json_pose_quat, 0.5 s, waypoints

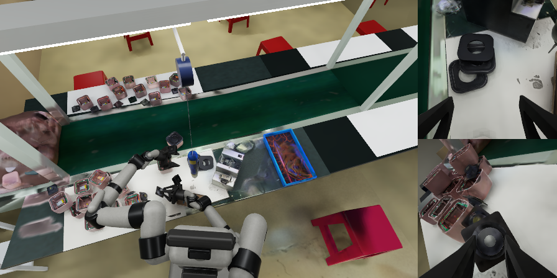R 301 241 80, 20 95 -26, 77 -31 -55, 29. L 458 181 153, 16 -74 -65, -98 -19 -2, 66. Camera -82 -20 1304, 51 3 -86, 8 -100 2
{"right": {"position": [0.301, 0.241, 0.080], "rotation": [0.508, -0.737, -0.295, -0.336], "gripper": 0.029}, "left": {"position": [0.458, 0.181, 0.153], "rotation": [0.258, 0.697, -0.582, 0.330], "gripper": 0.066}}

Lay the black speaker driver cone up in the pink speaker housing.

{"right": {"position": [0.268, 0.169, 0.110], "rotation": [0.666, -0.638, -0.151, -0.355], "gripper": 0.015}, "left": {"position": [0.382, 0.187, 0.163], "rotation": [0.433, 0.640, -0.489, 0.404], "gripper": 0.068}}
